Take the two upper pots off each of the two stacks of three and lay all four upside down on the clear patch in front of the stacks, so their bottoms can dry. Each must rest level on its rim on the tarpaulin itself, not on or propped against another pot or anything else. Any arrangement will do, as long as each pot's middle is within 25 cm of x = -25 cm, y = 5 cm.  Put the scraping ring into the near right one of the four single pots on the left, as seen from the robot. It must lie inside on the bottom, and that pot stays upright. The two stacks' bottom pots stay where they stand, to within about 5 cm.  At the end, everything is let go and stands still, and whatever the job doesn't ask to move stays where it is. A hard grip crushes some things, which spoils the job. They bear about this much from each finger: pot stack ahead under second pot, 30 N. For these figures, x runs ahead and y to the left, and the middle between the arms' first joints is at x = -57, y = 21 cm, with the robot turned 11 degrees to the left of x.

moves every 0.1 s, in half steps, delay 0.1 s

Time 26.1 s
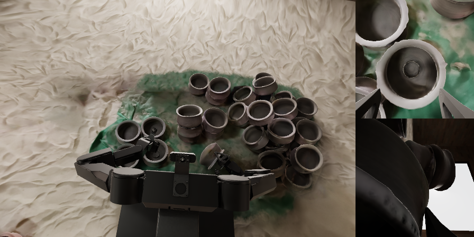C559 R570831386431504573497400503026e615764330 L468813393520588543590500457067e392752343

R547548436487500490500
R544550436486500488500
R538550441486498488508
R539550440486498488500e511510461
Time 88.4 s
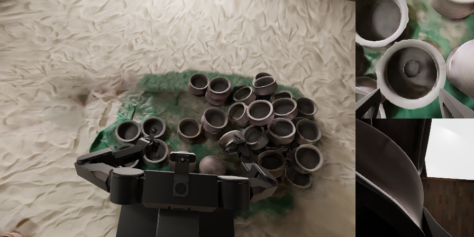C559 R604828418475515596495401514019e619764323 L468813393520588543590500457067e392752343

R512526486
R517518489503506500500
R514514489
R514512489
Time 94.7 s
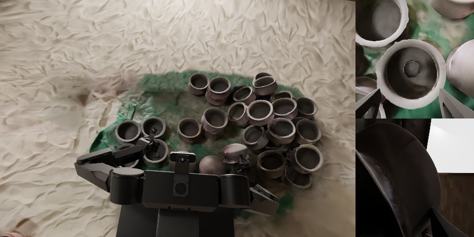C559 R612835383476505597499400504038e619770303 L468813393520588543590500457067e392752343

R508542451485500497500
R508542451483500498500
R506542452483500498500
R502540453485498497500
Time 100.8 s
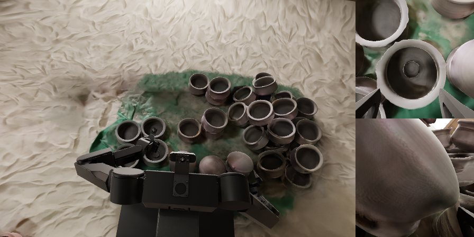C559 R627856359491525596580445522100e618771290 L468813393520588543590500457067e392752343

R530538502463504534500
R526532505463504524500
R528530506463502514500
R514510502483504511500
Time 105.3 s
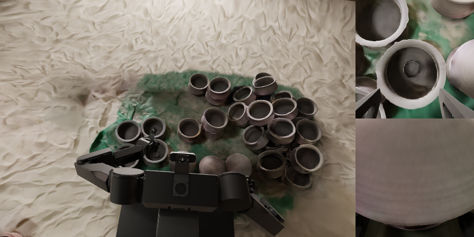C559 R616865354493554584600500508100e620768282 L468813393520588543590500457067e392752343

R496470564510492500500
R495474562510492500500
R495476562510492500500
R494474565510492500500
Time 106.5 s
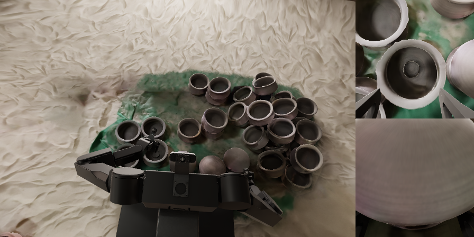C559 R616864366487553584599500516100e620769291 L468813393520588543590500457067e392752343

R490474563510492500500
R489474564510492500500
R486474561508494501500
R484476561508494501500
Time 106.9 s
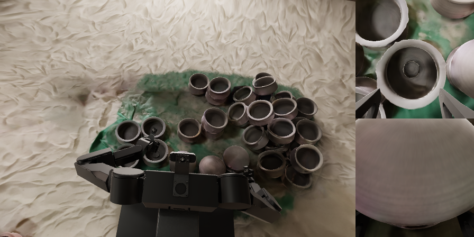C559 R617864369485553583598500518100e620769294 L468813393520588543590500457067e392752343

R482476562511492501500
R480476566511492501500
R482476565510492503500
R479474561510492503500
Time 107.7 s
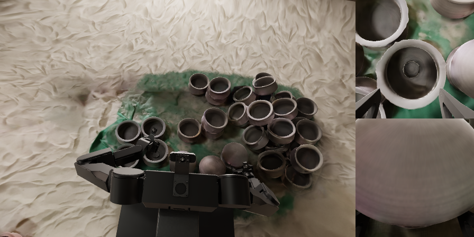C559 R616864376481553582597500523101e619769301 L468813393520588543590500457067e392752343

R476476564510492503500
R475476562510492503500
R474476561510494503500
R472476559510494503500
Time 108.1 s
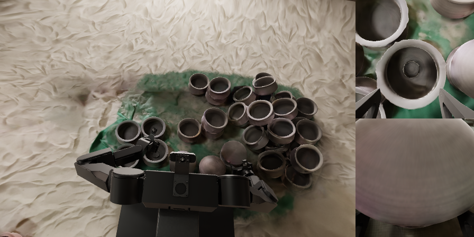C559 R616864380479553582597500525101e619770304 L468813393520588543590500457067e392752343

R471476560510494503500
R468472563510494503500
R466468564510492503500
R465468562510492503500
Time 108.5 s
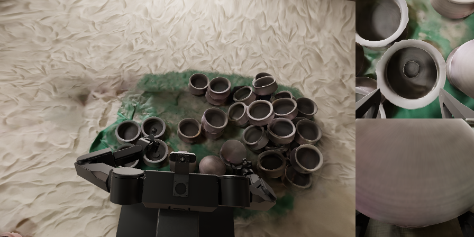C559 R615864382478554582597500526101e618770306 L468813393520588543590500457067e392752343

R468468557511494504500
R474470548511494504500
R477472545510494503500
R479474544510494503500
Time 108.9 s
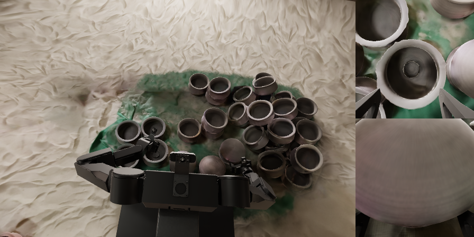C559 R614863384477553582596500527101e618770308 L468813393520588543590500457067e392752343

R500500500500500500500
hold
R498500497
hold
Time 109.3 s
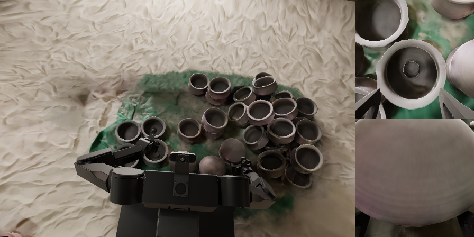C559 R614863384477553581596500527100e618770308 L468813393520588543590500457067e392752343

R497498500
R497496500
R497496500
R497496500
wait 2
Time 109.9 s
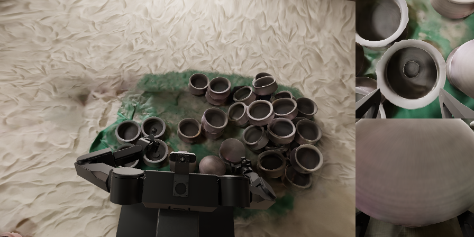C559 R614863384477553581596499527100e618770308 L468813393520588543590500457067e392752343

R502504483
R509512465
R515496431488504504500
R521480403476508508500
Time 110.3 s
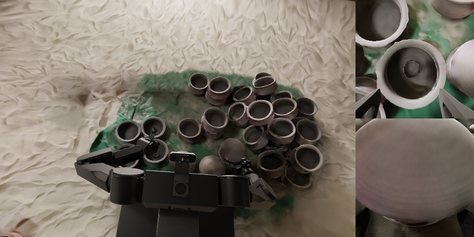C559 R613862383476551583596500528100e618770307 L468813393520588543590500457067e392752343

R518466385467516510500
R513468399458528515500
R473448465465532520500
R467438526466538518500
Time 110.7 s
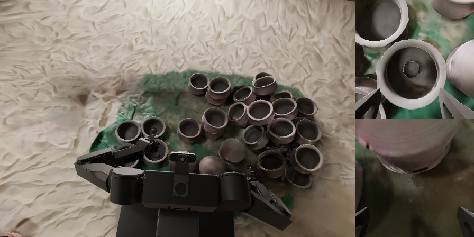C559 R616859361484572568598517505100e627761286 L468813393520588543590500457067e392752343

R458410590477540520500
R464404614478544514500
R457402634482544516500e462552559
R444400644487544520500e453560589
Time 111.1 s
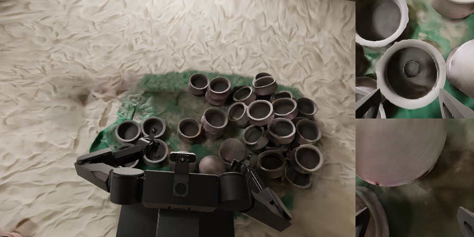C559 R612848370495586552593523470100e627761284 L468813393520588543590500457067e392752343

R451412639488548517500
R454418634484546515500
R446428630482546516500
R444436627481548517500
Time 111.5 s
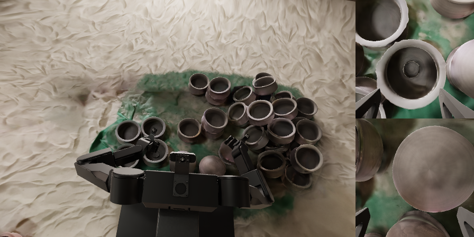C559 R599827399500592539569529433100e615771310 L468813393520588543590500457067e392752343

R449456610476552518500
R452466598475554517500
R451484578473554518500
R450494566473556521500
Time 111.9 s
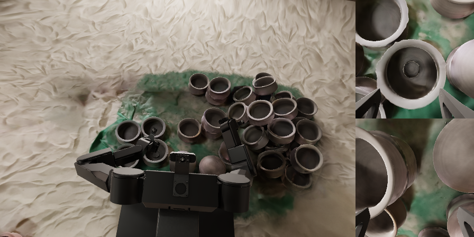C559 R586815421498596527536526410100e599769340 L468813393520588543590500457067e392752343

R465510540473552521500
R474520522476544521500
R490528500479534516500e437494533
R494528492483526513500e453496521
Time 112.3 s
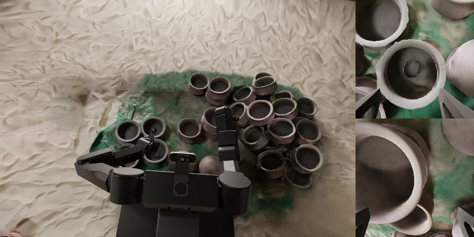C559 R579813431494598517502517402100e582765356 L468813393520588543590500457067e392752343

R487524493489512511500
R491512495492504506500
R502506496
R500504497
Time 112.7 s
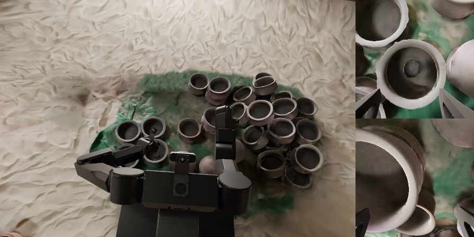C559 R578816430491599513494512401100e578765358 L468813393520588543590500457067e392752343

R500504497
R499504496
R500502497
hold
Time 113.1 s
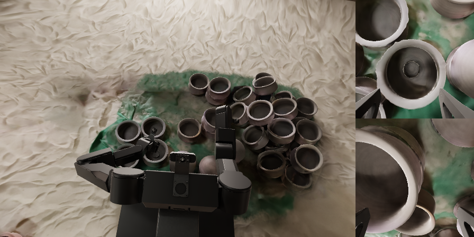C559 R578817430490599512493511401100e578765358 L468813393520588543590500457067e392752343

hold
hold
hold
R498518501499500498495
R494538505499500498495
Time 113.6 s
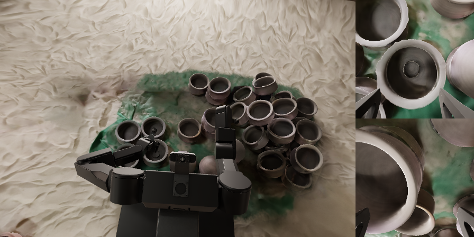C559 R578817430491599512493511401099e577765359 L468813393520588543590500457067e392752343

R482560503497502502495
R480572500495502504495
R482568496494500505495
R485560494494500505495
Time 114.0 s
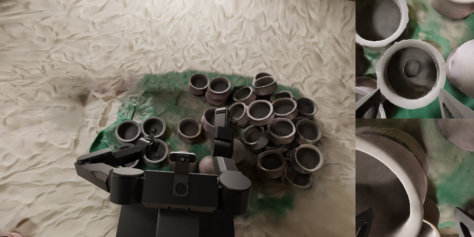C559 R577828432492599512493511401091e573764360 L468813393520588543590500457067e392752343

R485546497495500504495
R486534495495500504495
R491518495498500504495
R498508494500500503495
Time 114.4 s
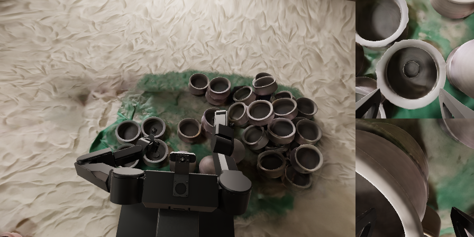C559 R575836432491599510493509401084e573761363 L468813393520588543590500457067e392752343

R505506496500502500495
R505504496499502498495
R501506494498500501495
R502504499500500500495
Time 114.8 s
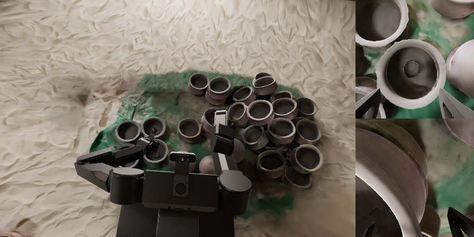C559 R575836432490599510493509401077e572761363 L468813393520588543590500457067e392752343

R503504498499500498495
R499504496500500500495
R500502497500500500495
R503500500500500500495
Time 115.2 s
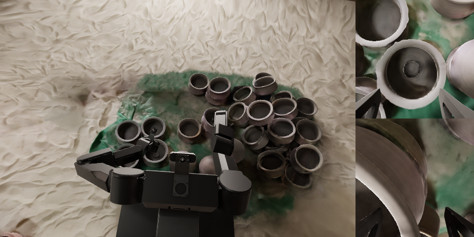C559 R574836432490599510493509401070e572761363 L468813393520588543590500457067e392752343

R503502498500500500495
hold
hold
hold
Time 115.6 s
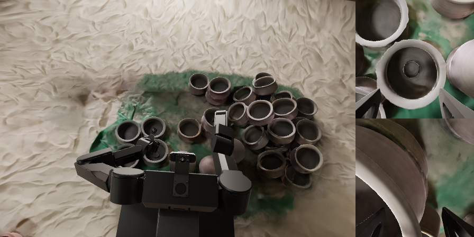C559 R574836432490599510493509401064e572761363 L468813393520588543590500457067e392752343

R500504497
R500504497
R500504497
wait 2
R500500500500500500460
R500500500500500500460
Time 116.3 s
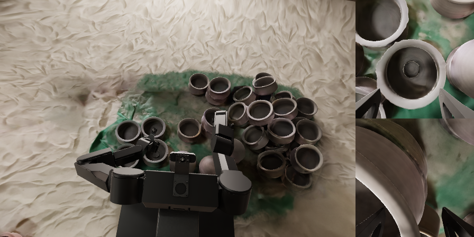C559 R574836432490599510493509401057e572761363 L468813393520588543590500457067e392752343

R499500498500500500460
R500500497500500500471
R501500502500500500482
R501498504502500499484
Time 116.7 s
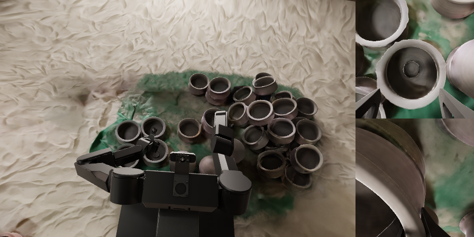C559 R574837431490599509493508401017e572762363 L468813393520588543590500457067e392752343

R499496506502500499484
R500494507502500499484
R498498504
hold
R501496504
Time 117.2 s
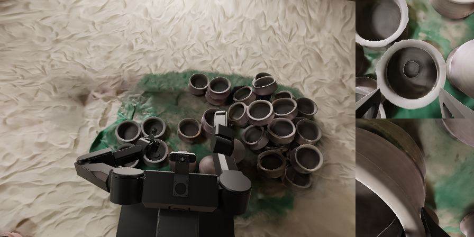C559 R574837431490599509493508401017e572762363 L468813393520588543590500457067e392752343

R501496504
R501496504
R501498504
R501498504
R501496504
R500496503
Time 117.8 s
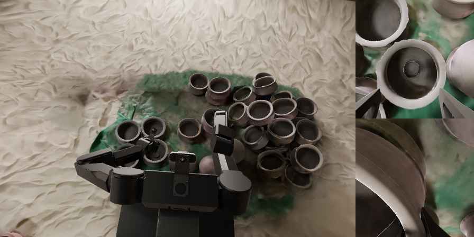C559 R574837431491599509493508401017e572762363 L468813393520588543590500457067e392752343

R501496504
R501484502
R500470500
R506440508505492494490
R512412519509486485490
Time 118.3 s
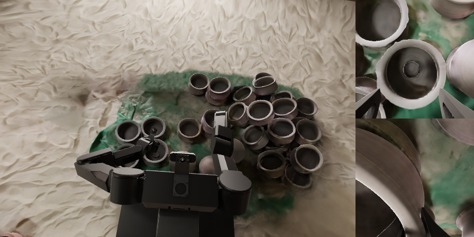C559 R574836428488599505493504400017e573763361 L468813393520588543590500457067e392752343

R524410527516470472490
R531418527522456466490
R551436504521452461490
R562450485518452461490
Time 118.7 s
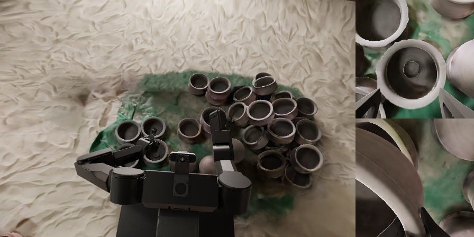C559 R576826427501600508518508402017e578767356 L468813393520588543590500457067e392752343

R560452474515452463490e583516441
R550446474514448466490e579510439
R535448470516448472490
R539448462517448469490
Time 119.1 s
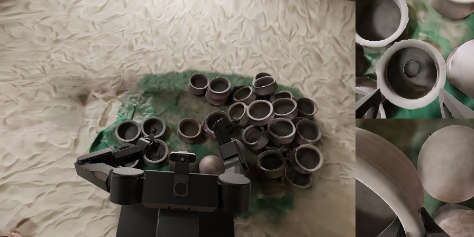C559 R589823418520597515552502414017e594770343 L468813393520588543590500457067e392752343

R545452450514450469490
R547452446511450469490
R542454443511450471490
R538454441512450470490
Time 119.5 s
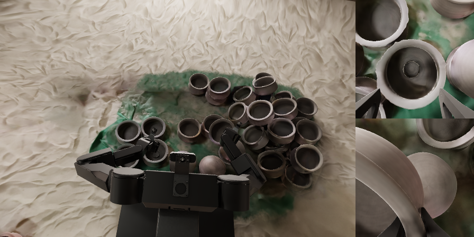C559 R600819405533590527579490439017e612768327 L468813393520588543590500457067e392752343

R537456436512452470490
R536458435510452470490
R533460434510454467490
R531460436512454466490
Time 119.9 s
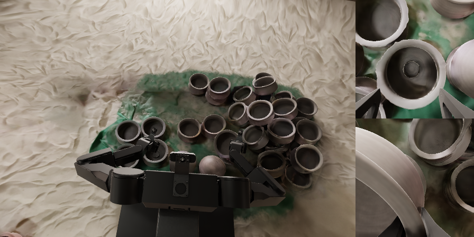C559 R610816390540581543591472470017e627759309 L468813393520588543590500457067e392752343

R527466436511456469490
R525470438510456467490
R523474442510458464490
R521476446512460466490
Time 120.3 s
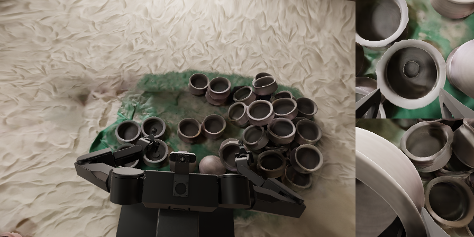C559 R617813377541568560586449498017e637746297 L468813393520588543590500457067e392752343

R518482451513460465490
R516486455513460465490
R519494463515464463490
R524498466517466459490
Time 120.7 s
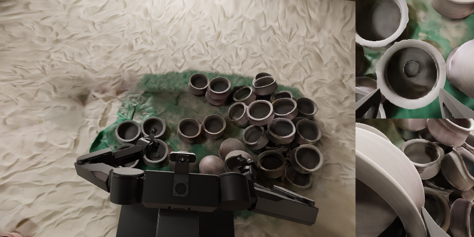C559 R619813366534553578568429519017e641738292 L468813393520588543590500457067e392752343

R523506475518468461490
R521510481518466461490
R518514491521468461490
R514518495524468462490e482538483
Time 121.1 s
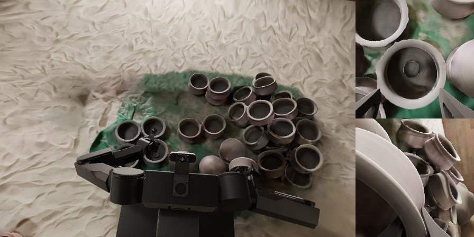C559 R621815361521535591538411525017e640739290 L468813393520588543590500457067e392752343

R510528500522468463490e476548485
R514530502522470463490
R520532507521476469490
R525528516519484475490
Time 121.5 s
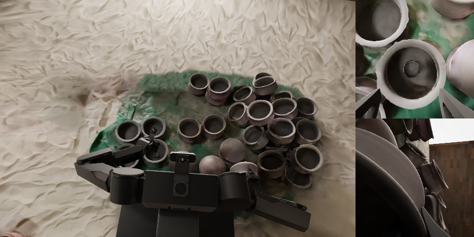C559 R619824358501522598508403521017e636748288 L468813393520588543590500457067e392752343

R517522522515494486490
R510516520512500496490
R505506516510502500490
R506506518507504500490
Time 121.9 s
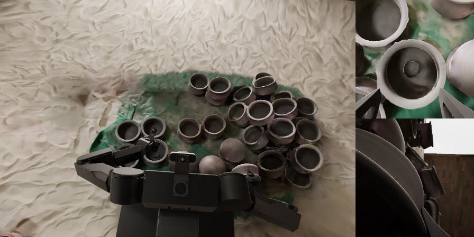C559 R621831358495517598499401517017e631756288 L468813393520588543590500457067e392752343

R503502520507504500490
R502504516
R503504513
R503504513
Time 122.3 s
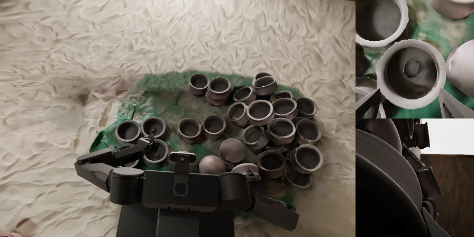C559 R621830359495514599499401514017e630758289 L468813393520588543590500457067e392752343

R503504513
R503504513
R501504512
R503504513
R500506503500504500508
R498508494
R496510485
R492514476
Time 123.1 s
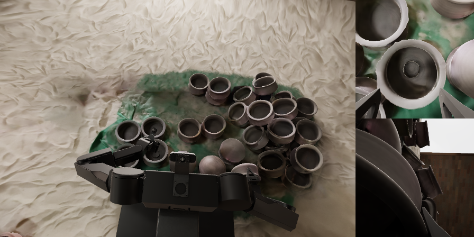C559 R621830359496513599499401513018e630758288 L468813393520588543590500457067e392752343

R491516469
R490518460
R492522450
R493524448
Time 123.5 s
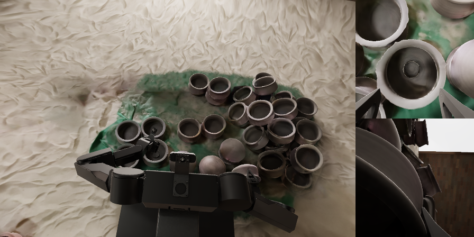C559 R621831355497512599499401512017e629759287 L468813393520588543590500457067e392752343

R494524446
R494526444
R493526445
R491526449494500502500
